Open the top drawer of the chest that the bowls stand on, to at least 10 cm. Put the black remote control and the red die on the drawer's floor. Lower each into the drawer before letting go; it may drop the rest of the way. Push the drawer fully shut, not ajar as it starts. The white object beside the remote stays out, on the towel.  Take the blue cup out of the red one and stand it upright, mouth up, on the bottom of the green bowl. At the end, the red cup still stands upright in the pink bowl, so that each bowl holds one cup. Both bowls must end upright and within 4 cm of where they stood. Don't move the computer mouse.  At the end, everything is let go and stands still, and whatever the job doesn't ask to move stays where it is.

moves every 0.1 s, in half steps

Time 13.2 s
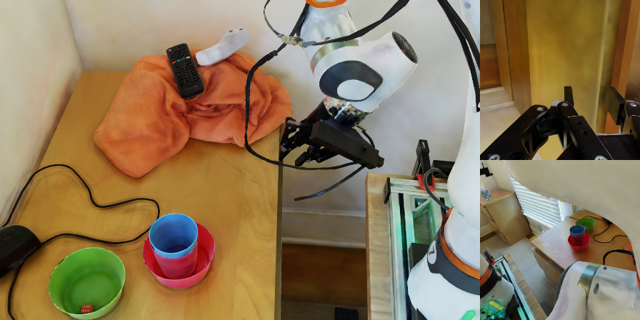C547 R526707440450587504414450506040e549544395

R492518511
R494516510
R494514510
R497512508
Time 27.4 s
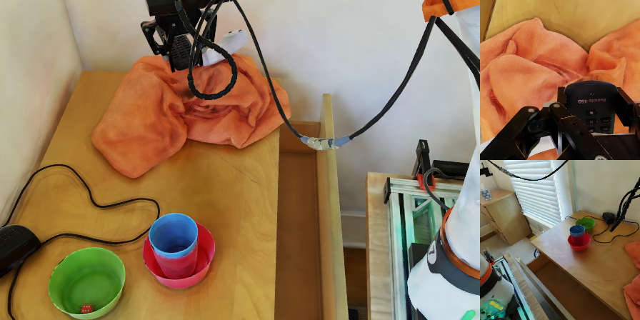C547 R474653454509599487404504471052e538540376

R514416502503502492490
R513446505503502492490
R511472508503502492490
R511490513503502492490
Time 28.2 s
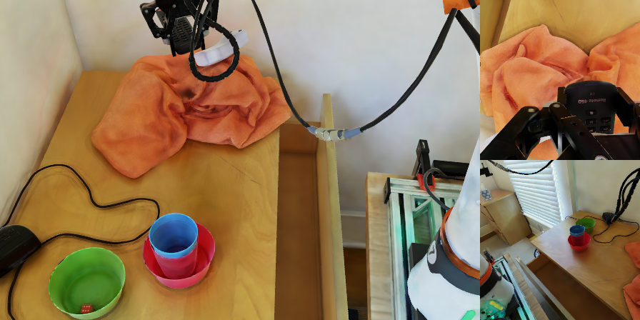C547 R476645453510599487404506471052e542537374

R502498513
R498498510
R495502509
R496504506
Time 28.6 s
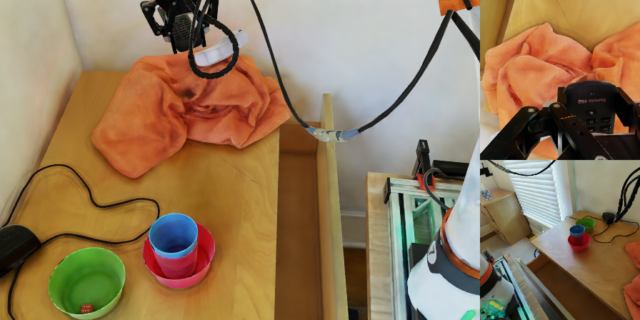C547 R476644454512599488404508472052e541538374

R497504504
hold
hold
hold
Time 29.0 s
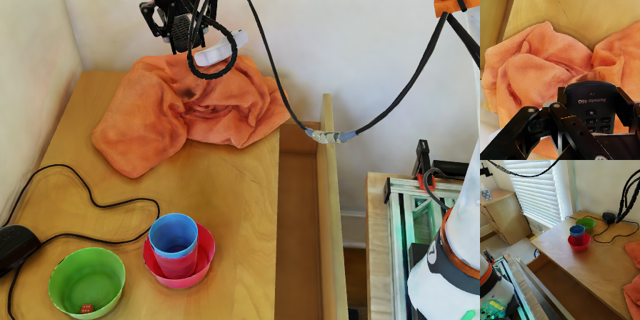C547 R476645454513598488404509472052e541538375

R501496497
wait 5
R523494487501506502490
R541490475502514504490
R567486463503522505490
R586484452505526506490
R589482446506526508490
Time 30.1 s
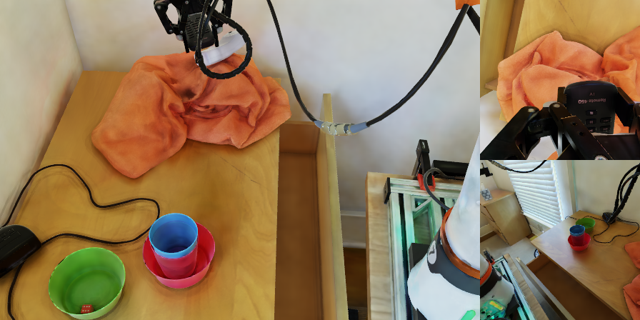C547 R482643453512598487402509481052e545535373

R592486438506528508490
R590488434504528509490
R591492431505528511490
R565496446504518509490
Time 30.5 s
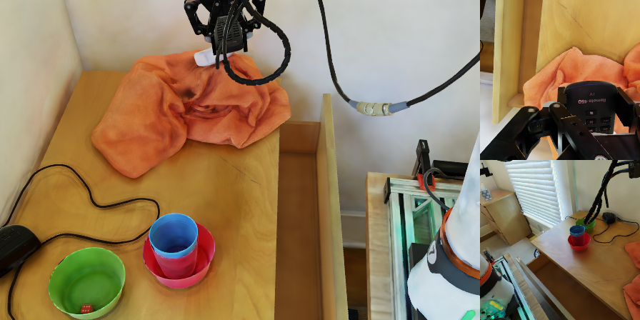C547 R497640445509599487400509496052e561527368

R564502444501516511490
R563508443498516510490
R573514440496518511490
R556512455498514510490
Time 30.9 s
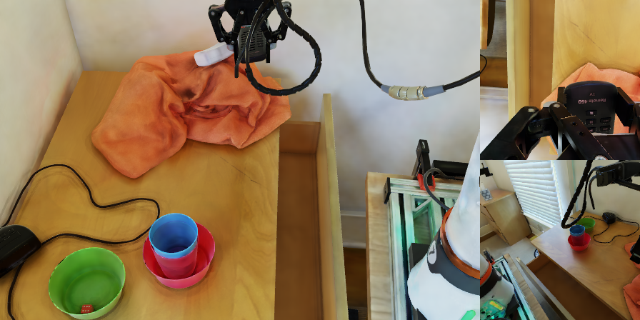C547 R507641438506598483400507504052e572524365

R557518452493512512490
R558524450488510512490
R565532446484512512490
R548526457488508512490
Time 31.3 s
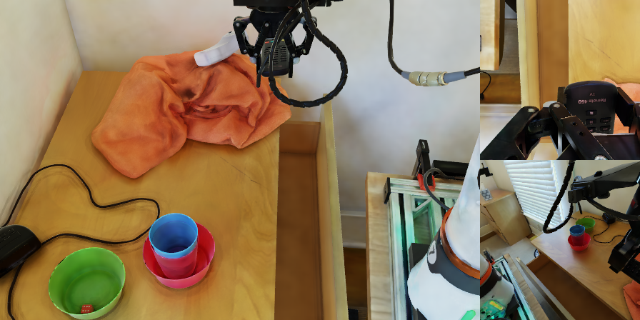C547 R517644432503597477401506510052e580523363

R543532452485506514490
R541538447479504517490
R546548440475504517490
R535538454480502514490
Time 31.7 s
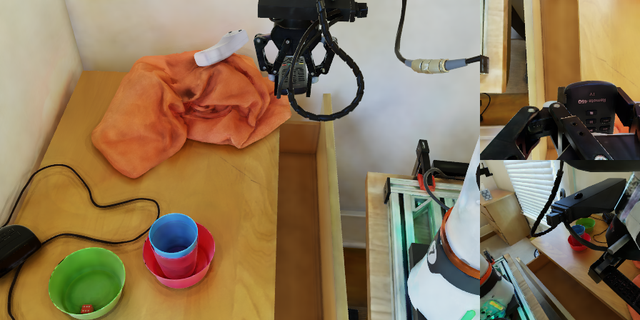C547 R524649425499594467401503512052e583523363

R533544453480502514490
R527550449481502516490
R530562443477504518490
R525550459485504514490
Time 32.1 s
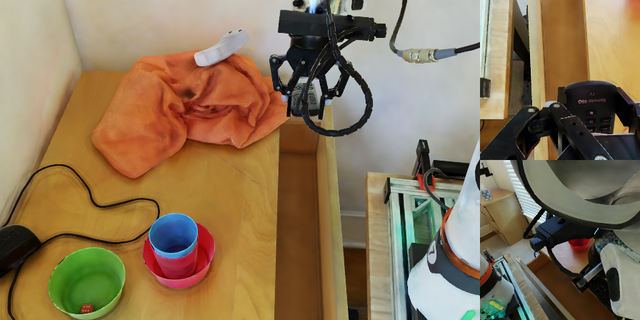C547 R528655418494591458401500513052e584523364

R522560463488504512490
R513568463491504513490
R510574462492506515490
R509588458494508514490
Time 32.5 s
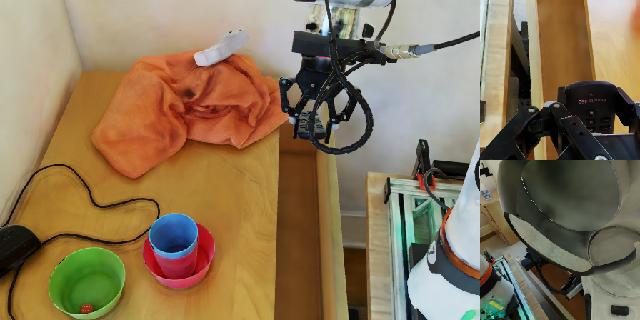C547 R531663410487586450401494516052e580523366

R507594459498508514490
R504592462500508513490
R502596463502506513490
R500598462503506512490
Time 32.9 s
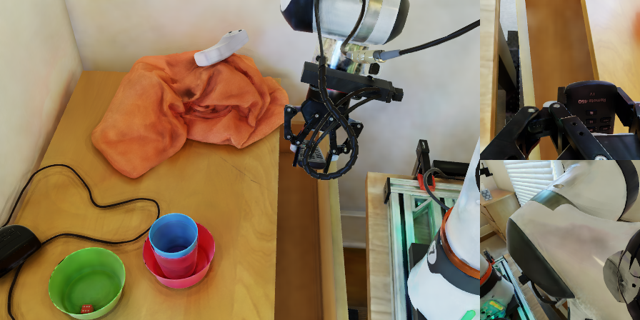C547 R531673404479583448403488520052e573525368

R500596464504506509490
R504600462505506506490
R506604462505506506490
R508596467505506506490
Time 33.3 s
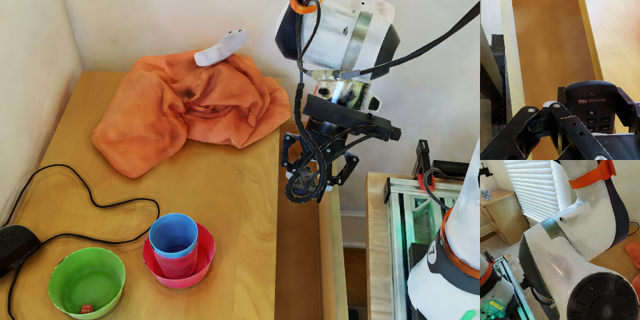C547 R528686396470580448405480524052e558529372

R513592472504504505490
R517588476504504503490
R516582483
R514576489503504501490
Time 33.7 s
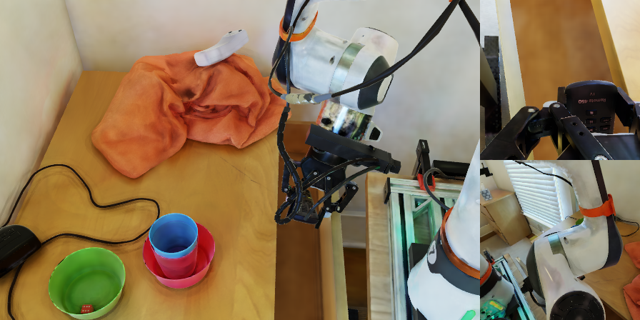C547 R528695391467579448406478526052e548535376

R511572495
R509568496501502502490
R508552498
R510536502
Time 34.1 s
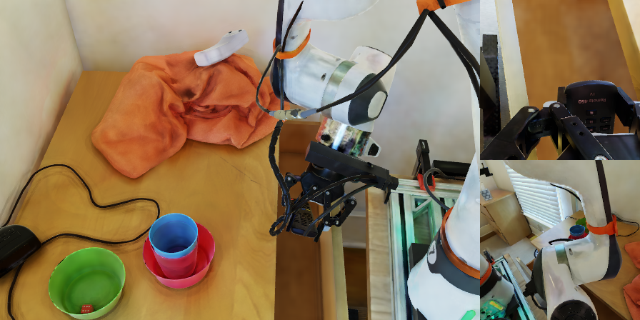C547 R529703389467579448406478527052e540541380

R509524505
R507514505
R506510504504504503514
R506510504503504501509
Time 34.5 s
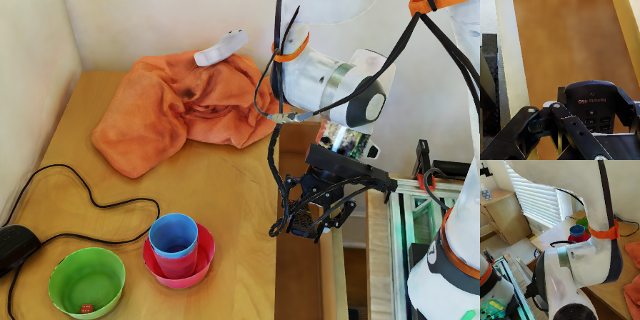C547 R529705389466579448406477527055e538543381

R510508502503502501509
R511508499
R508506498
R505504497
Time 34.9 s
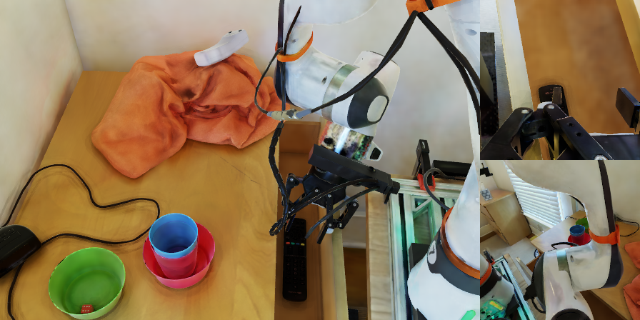C547 R529705390465578449407476528060e538543382

R504502498
hold
hold
hold
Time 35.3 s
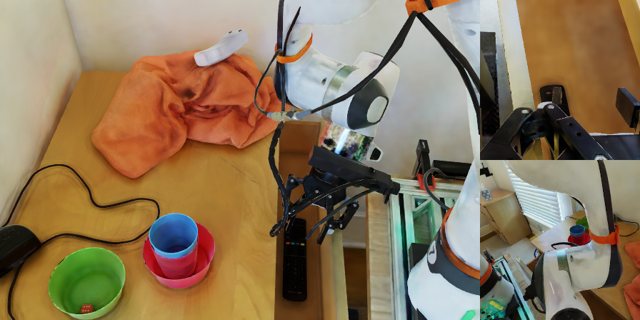C547 R530706390465579449407477527060e538543382

hold
R502478499
R503458501501498497500
R502430504502496495500
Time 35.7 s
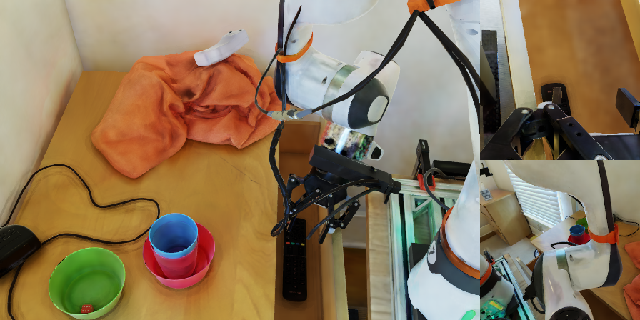C547 R530705390467580449406477526060e540542381

R502408504501496493500
R497384504503496492470
R494370501505498493470
R492378497505498493473
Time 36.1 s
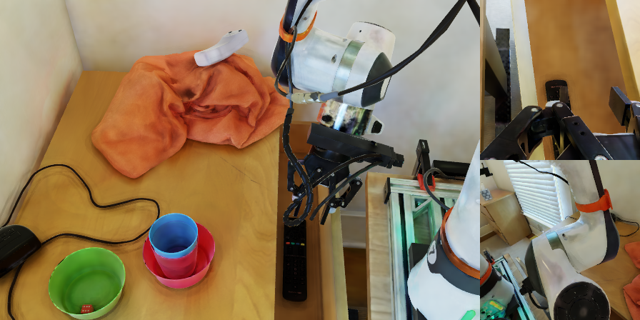C547 R531693393474582450404483522043e552532374

R489392492505500497483
R491424486502502499493
R497454486
R502476486
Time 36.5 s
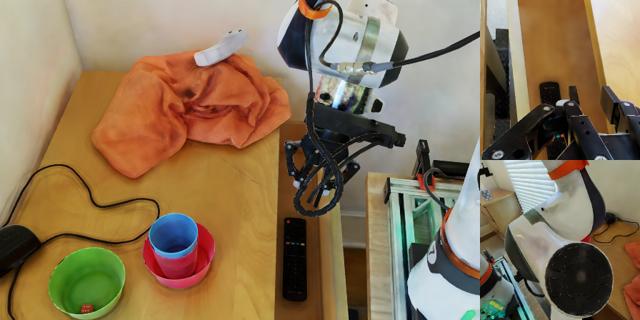C547 R529682393473583452404482521031e568525368

R506490490
R508494494
R507496497
R504494498
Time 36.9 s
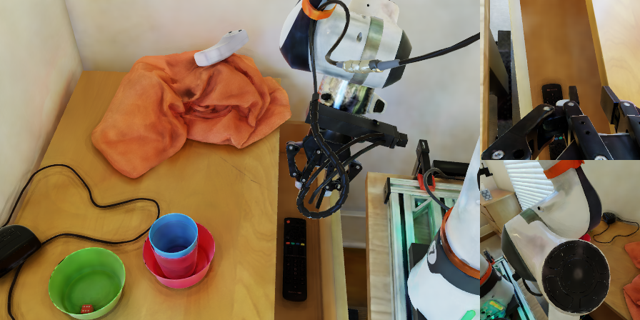C547 R530682392474583451404483522031e570525367

R502494499
R500496500
hold
hold
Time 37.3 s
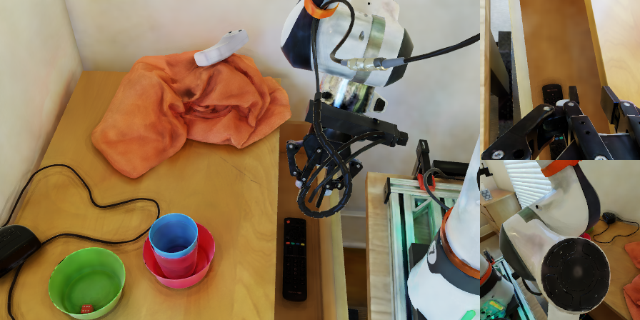C547 R530681391474583451404483522031e572524367

hold
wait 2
R483486493505498497500
R467472487512498497500
R434446474521496492500
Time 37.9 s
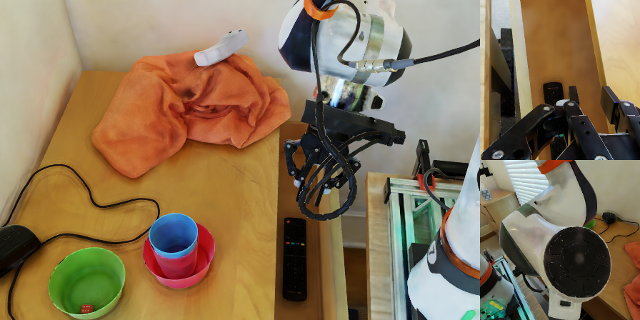C547 R530681392476585452403485521031e573524366

R408424462527494491500
R390408451531494491500
R383402448532494493500
R396416450528496493500
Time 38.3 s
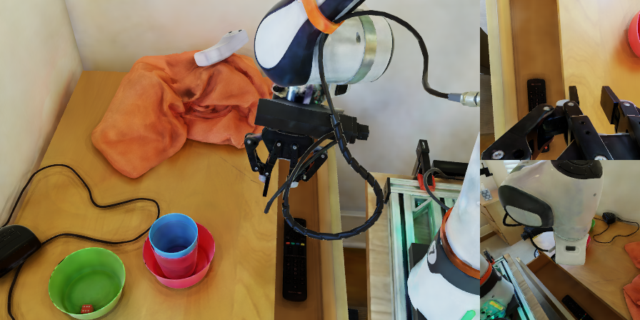C547 R515670386484592464402489515031e586522358

R411434454523496493500
R421452461521498492500
R445472478514498493500
R440480478512498492500
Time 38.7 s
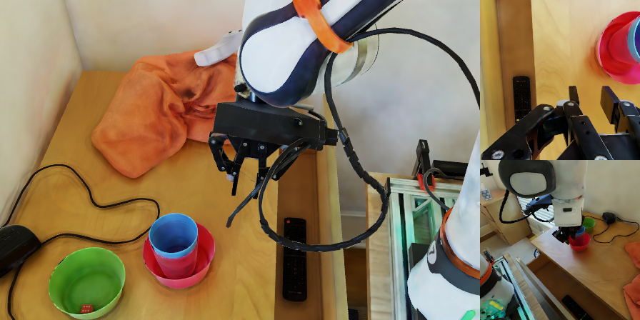C547 R501660379487596476401489512031e592522352

R432484475512498492500
R421484470513496489500
R434492474509496491500
R431500471508496489500
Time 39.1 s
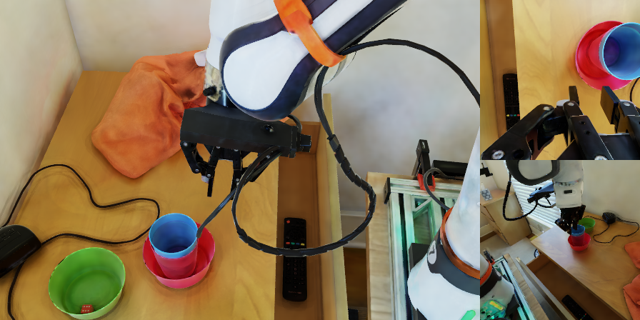C547 R492655375488598482401490510031e589522350

R425504470508496489500
R415506466510496488500
R430508470506496488500
R426514467506498488500
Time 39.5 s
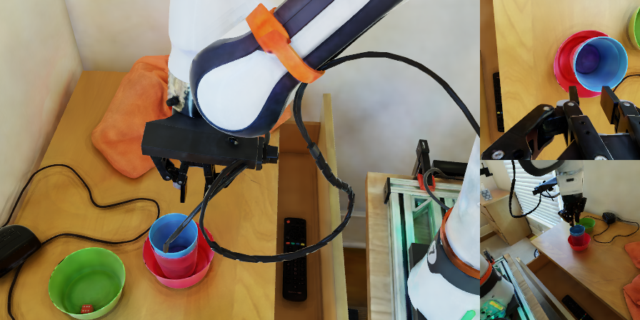C547 R482653371490599488401491508031e582522350

R422516467506498488500
R412518461506498488500
R430518465504496489500
R426522462503496488500
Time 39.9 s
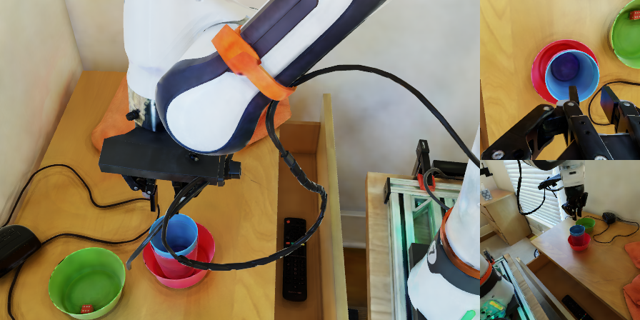C547 R472653366491599492401492507031e574522350

R424526462503496488500
R415526457505496487500
R433526463503498488500
R432534462502498486500
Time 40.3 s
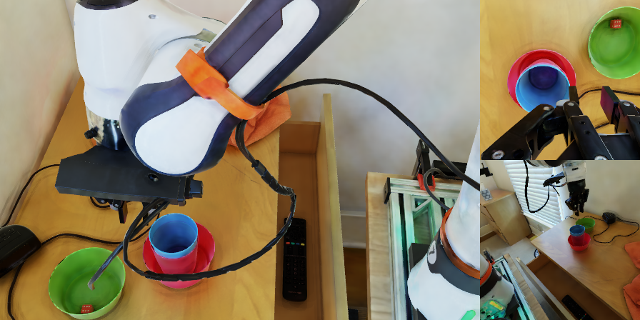C547 R461654362492600496400492506031e565524351

R430540461502498486500
R419542457502498486500
R438540464500498487500
R444550467500498487500
